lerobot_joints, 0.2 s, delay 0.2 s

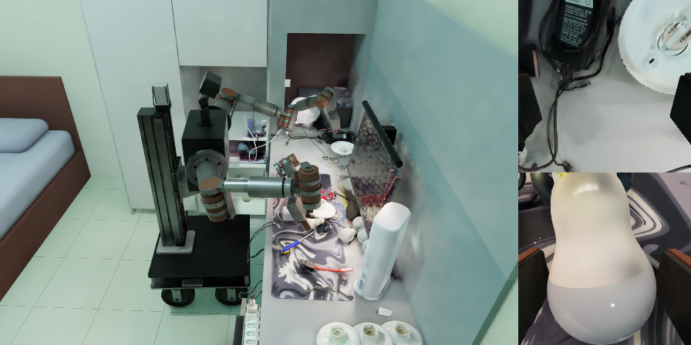R joints 10 61 -7 -118 71 101 112, 518 -308 38, 48 -21 -85, -23 -97 11, 60. L joints -160 -86 133 -73 -20 133 -51, 725 329 173, 23 41 -88, 22 -90 -37, 72. Torso joints 310. Base. Camera 274 -1550 1157, 2 83 -56, 100 -2 0
{"right_j1.pos": 10.0, "right_j2.pos": 61.4, "right_j3.pos": -6.6, "right_j4.pos": -118.4, "right_j5.pos": 70.9, "right_j6.pos": 100.9, "right_j7.pos": 112.2, "right_grip.pos": 83, "left_j1.pos": -160.2, "left_j2.pos": -86.2, "left_j3.pos": 132.8, "left_j4.pos": -73.0, "left_j5.pos": -19.5, "left_j6.pos": 132.7, "left_j7.pos": -50.9, "left_grip.pos": 100, "t1.pos": 310.2, "forward.pos": 0.0, "left.pos": 0.0, "turn_left.pos": 0.0}

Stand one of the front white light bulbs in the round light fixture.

{"right_j1.pos": 10.0, "right_j2.pos": 61.4, "right_j3.pos": -6.6, "right_j4.pos": -118.4, "right_j5.pos": 70.9, "right_j6.pos": 100.9, "right_j7.pos": 112.2, "right_grip.pos": 59, "left_j1.pos": -160.2, "left_j2.pos": -86.2, "left_j3.pos": 132.8, "left_j4.pos": -73.0, "left_j5.pos": -19.5, "left_j6.pos": 132.7, "left_j7.pos": -50.9, "left_grip.pos": 100, "t1.pos": 310.2, "forward.pos": 0.0, "left.pos": 0.0, "turn_left.pos": 0.0}
